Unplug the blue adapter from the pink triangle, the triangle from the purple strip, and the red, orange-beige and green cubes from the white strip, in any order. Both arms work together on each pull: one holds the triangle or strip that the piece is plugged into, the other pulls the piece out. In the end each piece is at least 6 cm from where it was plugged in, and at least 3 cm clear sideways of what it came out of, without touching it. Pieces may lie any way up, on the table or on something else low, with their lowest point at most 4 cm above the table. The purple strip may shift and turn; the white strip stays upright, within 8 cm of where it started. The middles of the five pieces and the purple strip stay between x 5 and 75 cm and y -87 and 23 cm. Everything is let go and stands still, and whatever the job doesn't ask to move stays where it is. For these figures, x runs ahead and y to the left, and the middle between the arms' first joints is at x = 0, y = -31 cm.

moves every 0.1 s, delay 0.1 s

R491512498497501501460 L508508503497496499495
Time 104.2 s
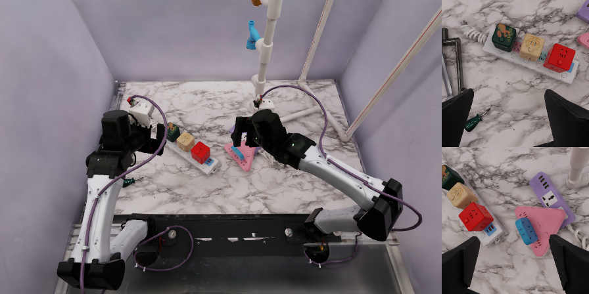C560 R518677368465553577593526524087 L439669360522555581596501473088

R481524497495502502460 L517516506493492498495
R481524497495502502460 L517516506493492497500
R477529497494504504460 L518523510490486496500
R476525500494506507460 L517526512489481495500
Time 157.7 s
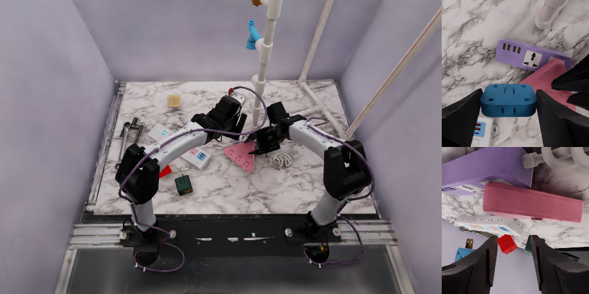C560 R526709373459588523532537413049 L504696390529567568591501460065

R501484482515503496509 L466510542503479500490
R498488487516503496500 L466514543503480499490
R497487493519504497500 L466518542504481499490
R496487496520504497500 L467522541504481499490
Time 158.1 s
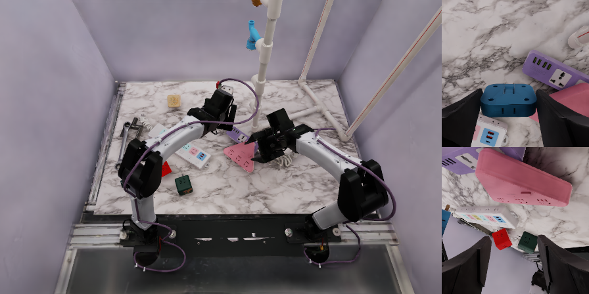C560 R526706365463587532534545417057 L495699399518567572597502475065

R497490500517504498500 L476517533503485499490
R497490501518505499500 L478521531503487499490
R496490500519505499500 L478523531504487499490
R495491497520505498500 L477526532505487499490
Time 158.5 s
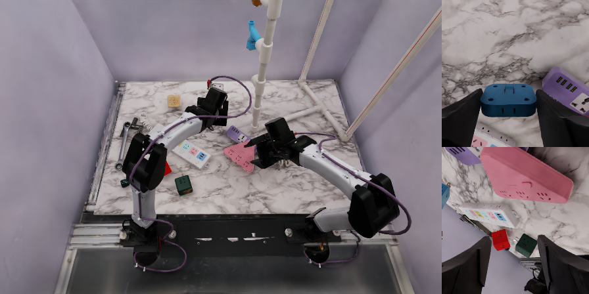C560 R525704361466583545535555424057 L488705407508566574599502488065

R493488495525505498500 L475532531504488500490
R492487495528506498500 L476534528503489500490
R493490494531507498500 L482532520503492500490
R493489496532508499500 L487530512502494500490
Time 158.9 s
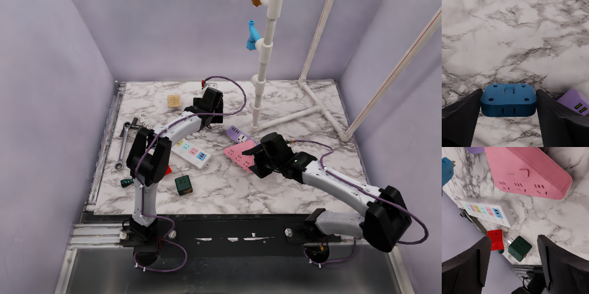C560 R523704354468574559539567437057 L483712414501565576600501498065

R493489499534509500500 L491528506502496500490
R493489500534510500500 L492529503501497501490
R493490501534510501500 L492532502500497501490
R494489501534510502500 L491535502500497502490
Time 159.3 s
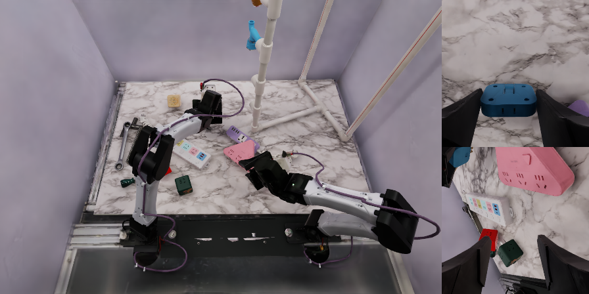C560 R519707347470555578543580459057 L483717417500563578600500500065

R495489503532510502500 L491538498500498502508
R496490503529510502500 L491540495
R496488504526509503500 L491542489498498502500
R497488504523508504500 L490549482496498503500
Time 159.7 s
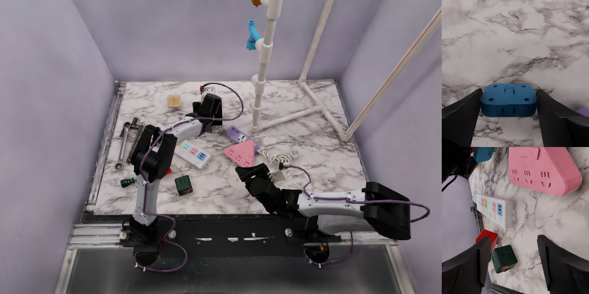C560 R517710344473536590545587479057 L483720418500558581600497501066

R498488503520507504500 L489550478493499504522
R499488502518507504500 L488552475490499505522
R499487501516506504500 L489544478490500505518
R499489500514505504500 L494525486494500503500
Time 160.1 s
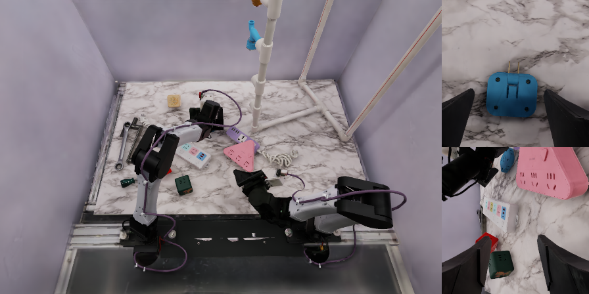C560 R515711344475522594546589491057 L481728415498561580600499503087

R501488501511505504500 L497501489494499500500
R502487502508504505500 L498485489493497498500
R503487502505504505500 L499481490493497498500
R504490502503503503500 L507466490492495493500
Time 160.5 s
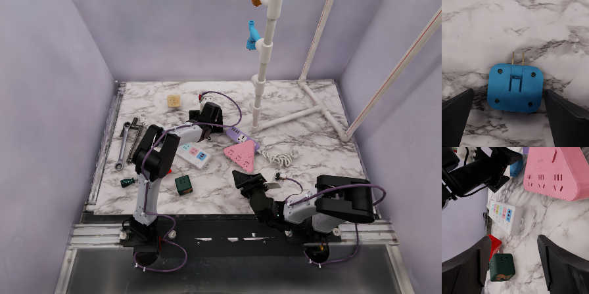C560 R515709344477514596543590497057 L480728413496565576600500505087

R504496501502503501500 L512458488490493489500
R504497500 L513463485489493489500
R503497500 L517472480485492487481
R502499500 L519484473482491486481
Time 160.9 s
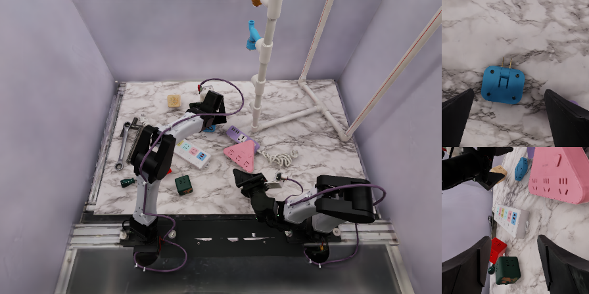C560 R515708344478513597541591497057 L485716414498568574599491511085

L523495469478489484486
L527505468477488483500
R500502500 L527518467475487483500
R500502500 L526529467473487484500
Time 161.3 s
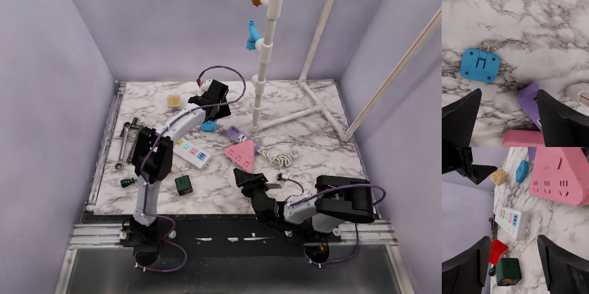C560 R516707344479512597541591498057 L494706410505576565593473524069

R500502499 L524533467472487484500
L524530470473487483500
L523526472475487483500
L523523475477488483500
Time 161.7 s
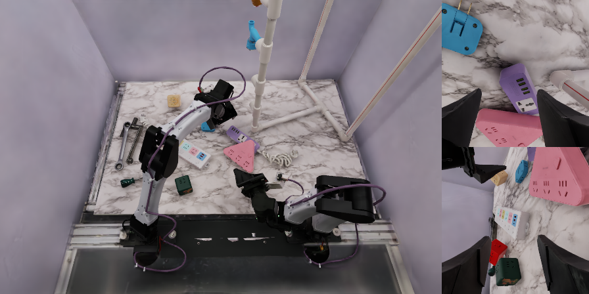C560 R516708344479512597541591498057 L501711405511585551585466539069

L521523476479489485500
L519523478480490486500
L513520483484493490500
L512519485485494491500
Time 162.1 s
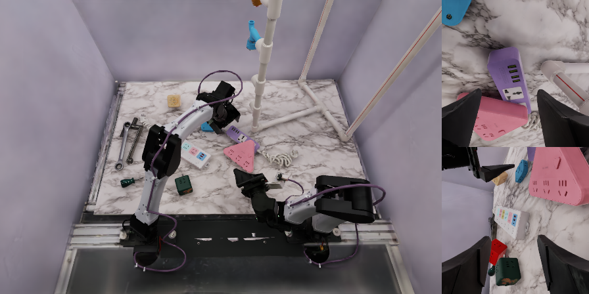C560 R516708344479512597542591498057 L507714400520590539573460555069

L510519486486495492500
L508517488488496494500
L507518488488496494500
L506519489488496494500
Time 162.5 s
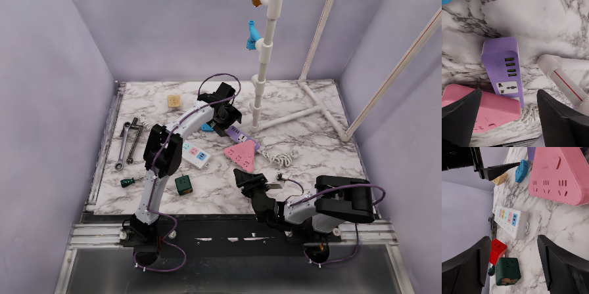C560 R516708344479512597542591498057 L510715399525591534567459562069

L505519489489496495500
L505520489489496495500
L504521490489496495500
L503521490490498496500
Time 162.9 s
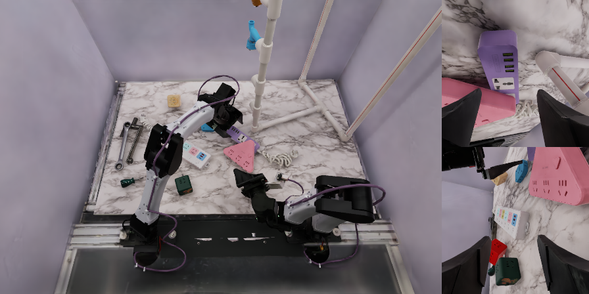C560 R516708344479512597542591498057 L512715398528591531562458566069

L501522491492499498500
L498522492493500500500
L497521492493500500500
L497521491493501501500
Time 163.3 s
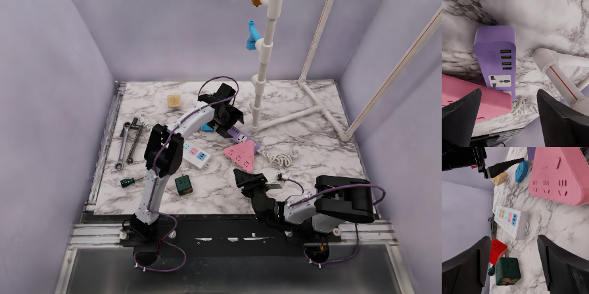C560 R516708344479512597542591498057 L513715397530591530560458568069

L497521492493501501500
L496520492494501501500
L496514494496500501500
L498506496
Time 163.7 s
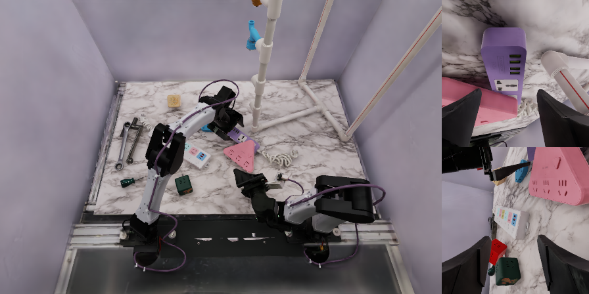C560 R516708344479512597542591498057 L513721395530593524561463570069

L500498501
L501496503
L501496502
L500496502
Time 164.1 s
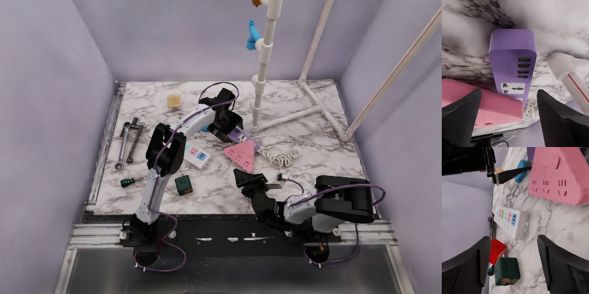C560 R516708344479512597542591498057 L513721394530593523561463570069

L500496501
L500496501
L500496501
L500497501
L500497501
L500497501
L500497501
L500497501
L500497501
L500497501
L500497501
L500497501
L504504503
L508511504
L510517506
L511524508
L511530507
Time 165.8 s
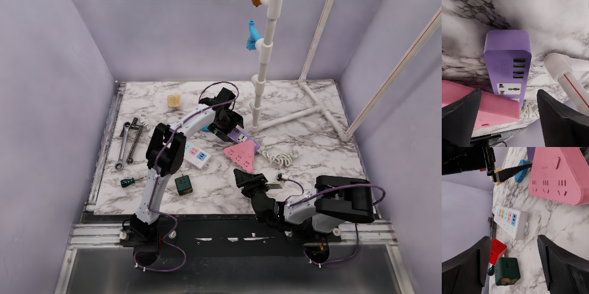C560 R516708344479512597542591498057 L514722396531592525560460570069

L511533505
L511530504
L511526504
L510521504500501501460
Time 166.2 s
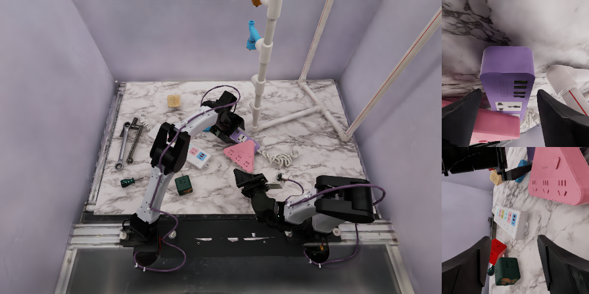C560 R516708344479512597542591498057 L515728397531592524559461571069

L508518502500501501460
L506515501499501501460
L506513500499501501460
L504506498497504500460
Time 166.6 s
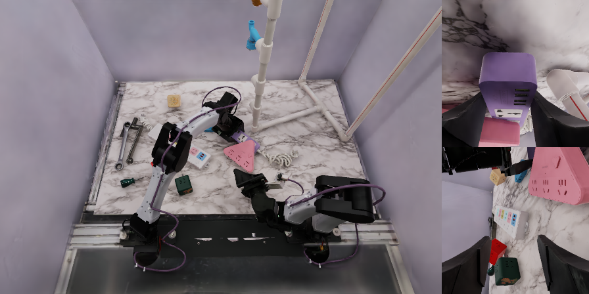C560 R516708344479512597542591498057 L516729398531592525559461570051

L501499495495506499460
L497496491492511498490
L495494487489515496490
L495494484486517494490
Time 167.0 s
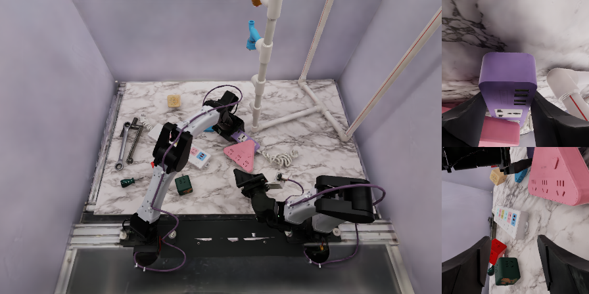C560 R516708344479512597542591498057 L516728398531593521564463568051

L494496483485516493490
L495499482486514494490
L496500479486514494490
L499499478486515493490
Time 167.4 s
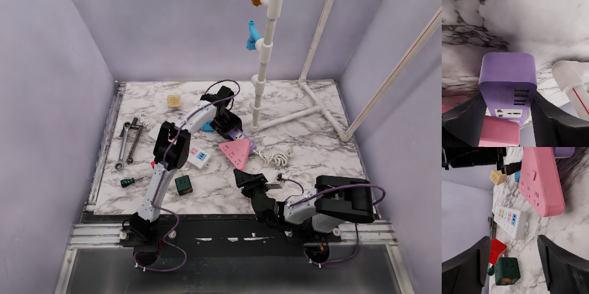C560 R516708344479512597542591498057 L513727397535593511570467564051

L501498481487512493490
L500498482487512493490
L498498481486511493490
L499498482488509494490
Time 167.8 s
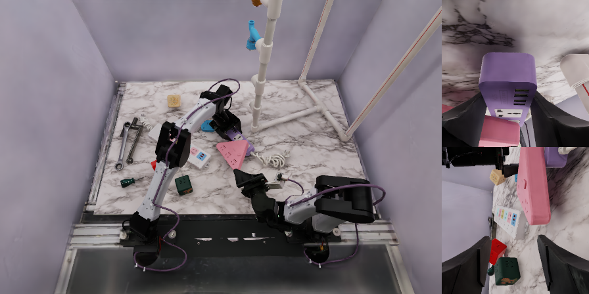C560 R516708344479512597542591498057 L513727396538593503574468559051

L500498482489507494490
L501498483490505495490
L503498485491504495490
L504498487492503495490
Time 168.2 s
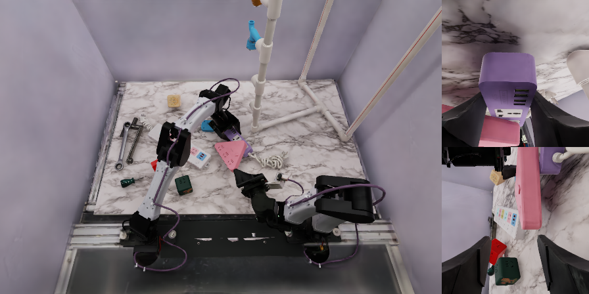C560 R516708344479512597542591498057 L512727394538592498576470557051

L503499488492503495490
L503499489493502495490
L503499492494502496490
L502497495497501497490
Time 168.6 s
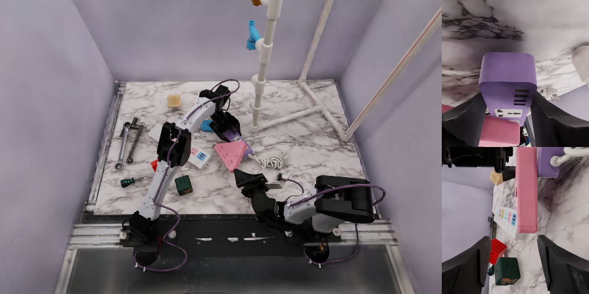C560 R516708344479512597542591498057 L512727392540591493577470557051

L502498497
L501498498
hold
hold
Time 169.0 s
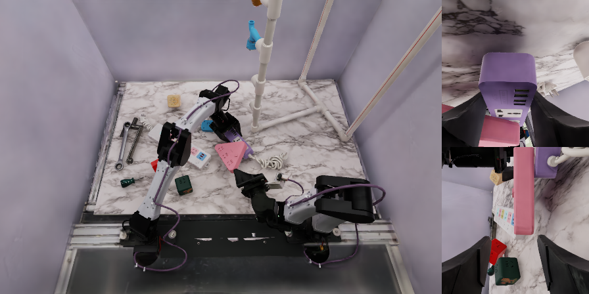C560 R516708344479512597542591498057 L513726391543590491576470557051

hold
hold
L500498501
L501497502
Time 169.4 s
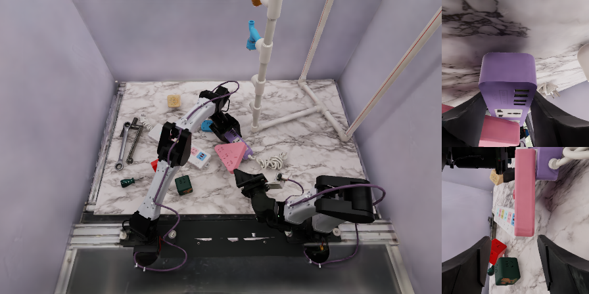C560 R516708344479512597542591498057 L512727391542590490577471557051

L501496503
L501496503
R497507510499500501500 L501496502
R494514520498501502500 L501496502
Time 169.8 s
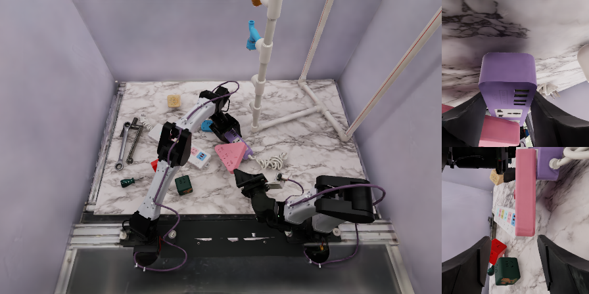C560 R516708344479512597542591498057 L513727391542590490577470557051

R491514533498501503500 L500496501
R487504542500501506500 L500496501
R481490544502500510500 L500496501
R479485543503498509500 L500496501
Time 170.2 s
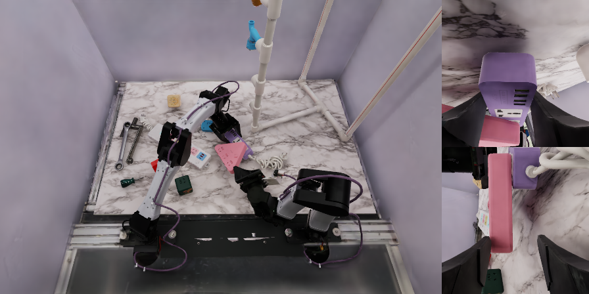C560 R516717352482518597546589492057 L513727391542590491577470557051

R481488537503497506500 L500496499
R484489532504497504500 L500496499
R487489521504497503460 L499496499
R490488513504497503460 L499497499
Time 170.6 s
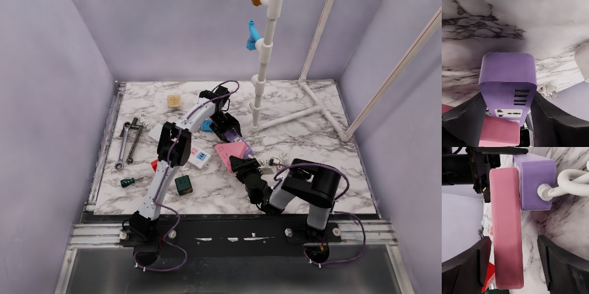C560 R512717362481518597542590492052 L513727391543590491577469556051

R493486508504498503460 L499498499
R497491506503499501470 L500498498
R495485505502500501470 L500501498
R492479504502500501470 L501502499
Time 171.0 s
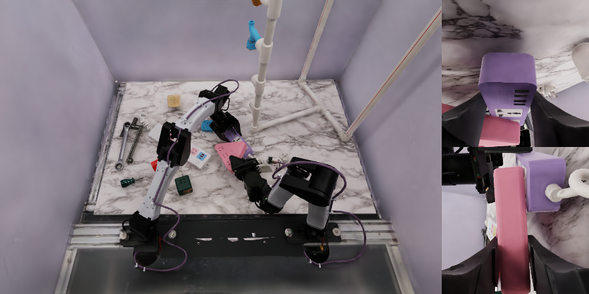C560 R511716364480516597540591493031 L513727392543590492577469556051

R489470504 L501504499
R486463505 L502505498
R486462505503500502490 L502508498
R485461506504500504490 L502512497
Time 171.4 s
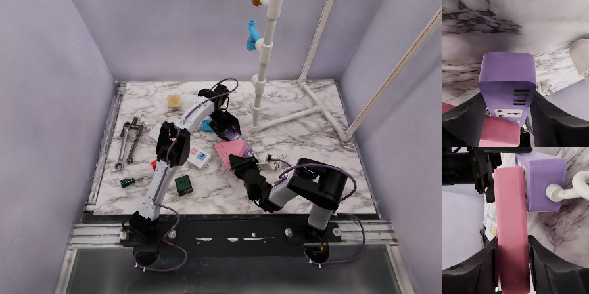C560 R510713364481519596544589491031 L512724393543590493576468557050

R484460505505499507490 L503515496497500501490
R483458504506499508490 L503517496497500502490
R483456504507499510490 L504518496497500502490
R483455504508499511490 L504518496497500502490
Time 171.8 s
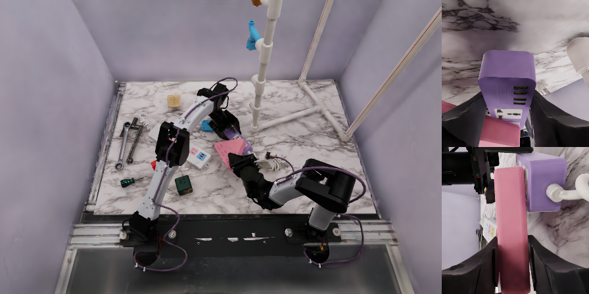C560 R510712365482521596547588490031 L512724393544590493575468557050

R483453503511498517490 L504519496
R482450503514496523490 L505520496
R482450503514496523490 L505520496
R483449502517495529490 L505520496
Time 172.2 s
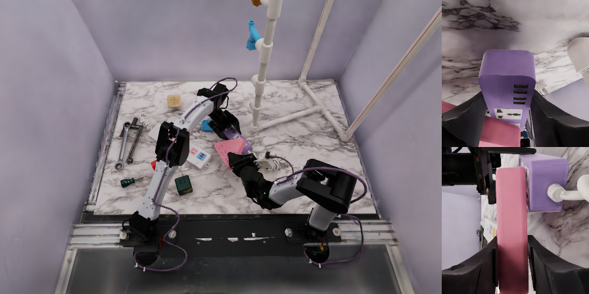C560 R509712365482520596547588491030 L512724393543590493575468558050

R484448501519494533490 L506521496
R485447501518494532490 L506521496
R485446501515494528490 L507520495
R485444501513494525490 L507517495
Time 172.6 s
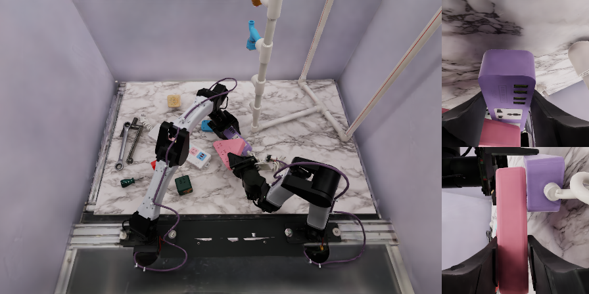C560 R509713365481513597539592496030 L511725393543590494575469558050

R484444501513494523490 L507516496
R483444501513494523490 L506515496
R483444501513494523490 L505515496
R483444501512494523490 L505514496
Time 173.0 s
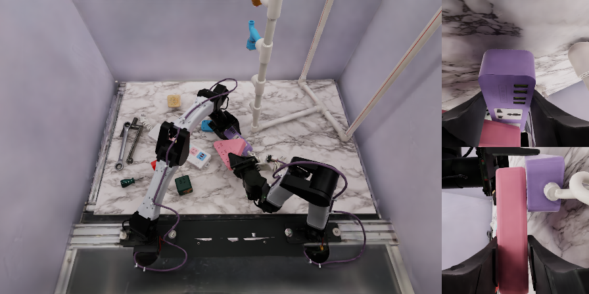C560 R510713365481512597539592496030 L512725393543590494575468558050

R483444501512494523490 L504514496
R483445501512494523490 L504515496
R483445500512494523490 L504514496
R483445500512494523490 L504514496
R483445501512494523490 L504514496
R481444498511498521490 L503511494500503500490
R479444495511501518490 L502508492502505500490
R471443489510507517490 L499502487503510500490
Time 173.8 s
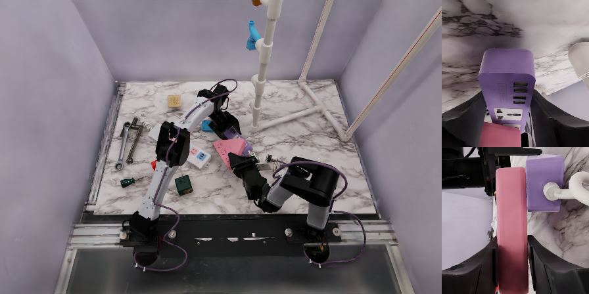C560 R510713365481512597539592496030 L512726392544590493575468558050

R464441486510512517490 L496495484505515501490
R459440485510515518490 L494491483506518502490
R458440486510515519490 L493489485507518502490
R463443490509511521490 L494492490507514502490
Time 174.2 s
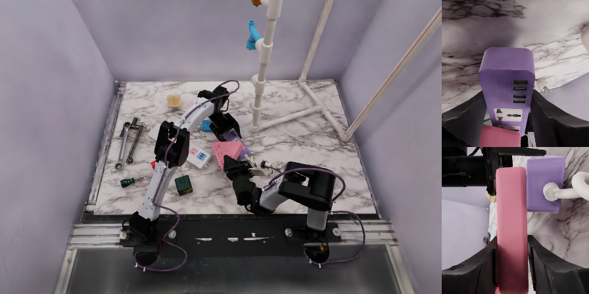C560 R505710361493510599544590494030 L512724388545589489580465548050

R467445491508508521490 L496497492506512502490
R471449492507506519490 L499499493505510502490
R489471494503507509490 L494497499505508501490
R502484499501508504490 L488498506505505501490
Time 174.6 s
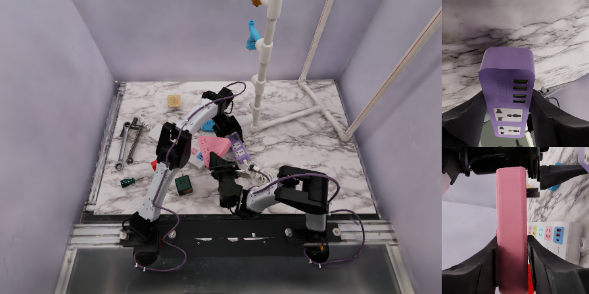C560 R491696357496501600527596500030 L515723382543589486586465537050

R506489501501507504490 L485499509504502502490
R504489500501505504490 L485499510504502502490
R503487500502503508490 L485500510504501502490
R502484499503502512490 L485501511504501502490
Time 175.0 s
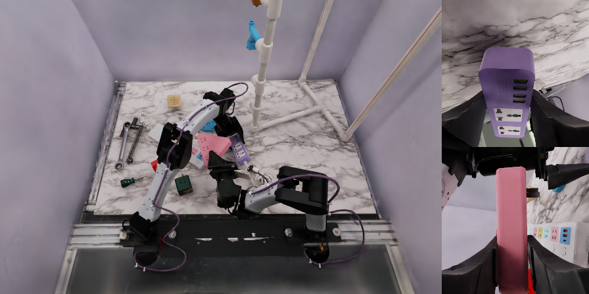C560 R492695357498501600526597500030 L515723382543589485586464536050

R502485499503501512490 L485501511504501502490
R502487499502501510490 L485500511504501502490
R502491498502501507490 L485501511504501502490
R502495498501501505490 L485501511504501502490
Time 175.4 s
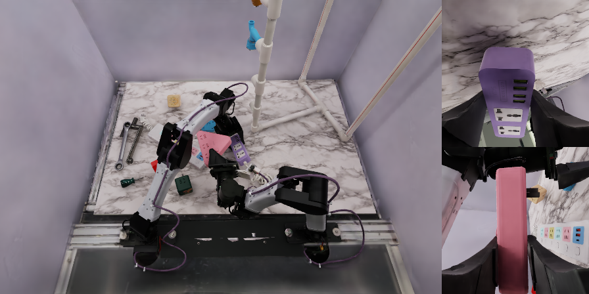C560 R492691357499498600517598502030 L515723381543589485586464536050

R502496499501501504490 L487501509504501502490
R502499498 L489500509503500501490
R501500498 L491499507
R501501499 L495498504
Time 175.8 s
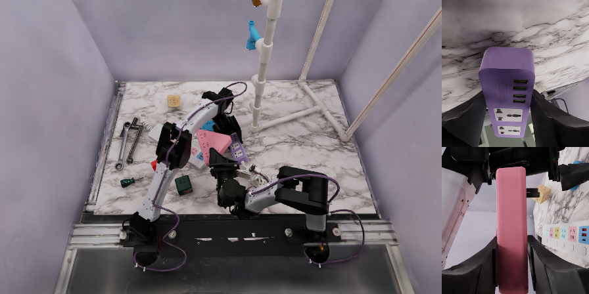C560 R492690357499497600513599503030 L512724384542590487587464534050

R501502499 L500498501
R502502499 L502498498
R502502500 L503497498
R502501500 L503497499
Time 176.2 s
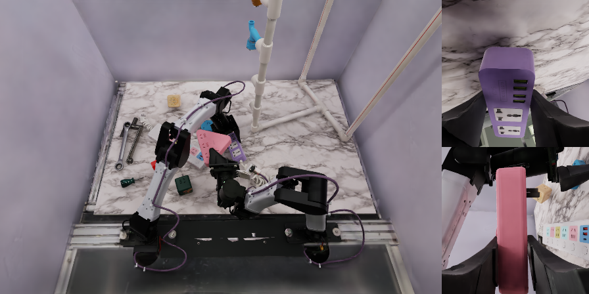C560 R492690357499497600513599503030 L511725384541590487587465534050

R502501500 L503495500
L502495500
L502495501
L502495501
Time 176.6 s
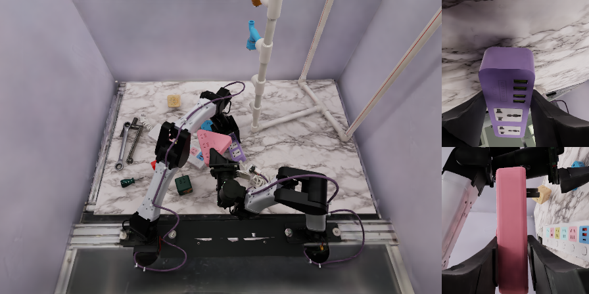C560 R492690357500497600513599503030 L511725384541590487587465534050

L501495501
L501495501
L502495501
L501496500
L501495500
L501496501
L501496501
L501498500
hold
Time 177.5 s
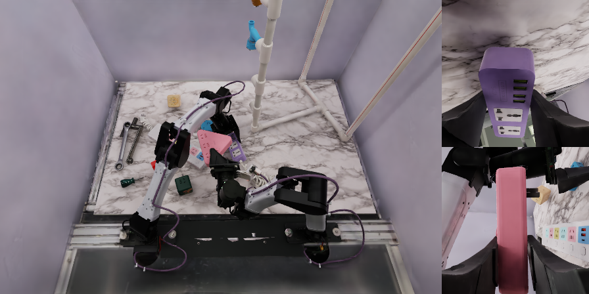C560 R492690357500497600513599503030 L511724384541590488587464534050

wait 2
R514496499497500498490 L500502500502501504490
R528492498494500497490 L500505501504501509490
R528491498494500497490 L499505501504501509490
R532485500492500500490 L498510499505501513490
R534492502490499499490 L494518497504501516490
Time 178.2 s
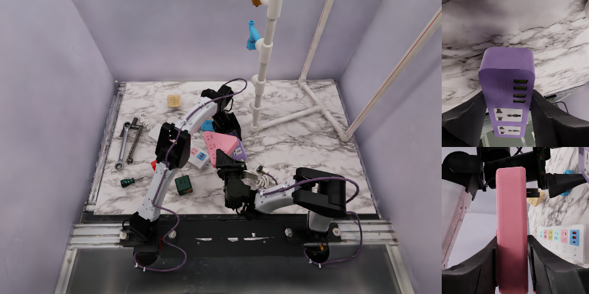C560 R499686355499501600515599499030 L512722385539592493589465531050

R543502503486499494490 L492522498505501519490
R550503506483500495490 L492524499506501519490
R551507507481501496490 L492528500505500519490
R548513506480501495490 L490532499503500519490
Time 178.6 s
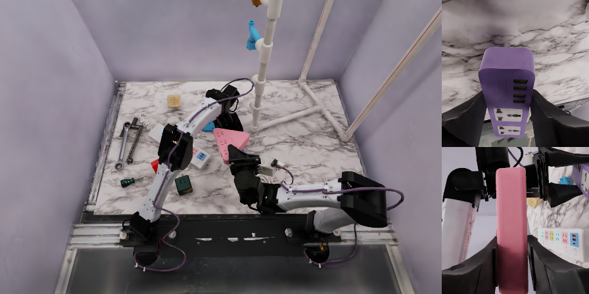C560 R510682356497511599515598490030 L512722385529596499592472527050

R548517507477501496490 L489533500502499517490
R547514508475501498490 L490535500501499515490
R539508507478501501490 L490537498499499513490
R538505508477501504490 L490537497497500511490
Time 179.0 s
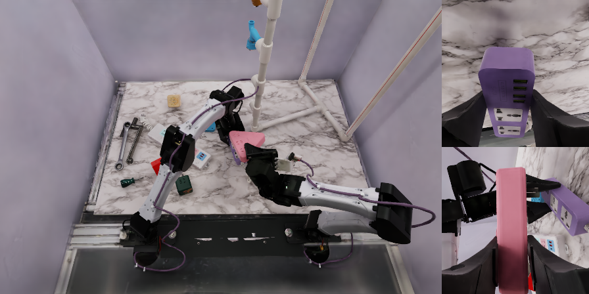C560 R527686359500533594518593468030 L512722386521598505594479526050

R536506508475500506490 L491537497496500509490
R538508511472501508490 L492536496496500509531
R537506512472502510490 L492534496496500508531
R530506510472500512490 L492532496496500508530
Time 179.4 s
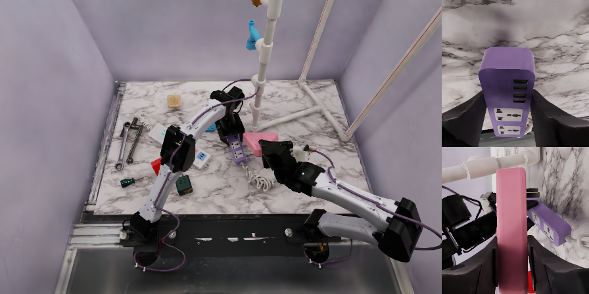C560 R538689363501553585514584448030 L512723386520598505594480526064

R526508509472499512490 L492531496496500508500
R523511509472499512490 L491522496496500508500
R520513508472498512490 L490514496497500508500
R519514507472498512490 L488500496499500506500
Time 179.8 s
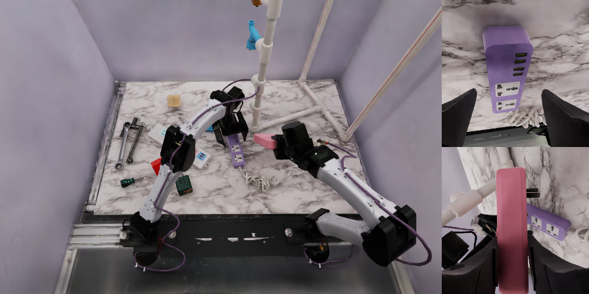C560 R550693368499574567501567426030 L511722386520598505594480526080

R518513508473498512490 L487490497501500505500
R517514508474498512490 L485481497503500503500
R516516507475499512490 L485472499505500501500
R513517504476499511490 L486475499506500500500
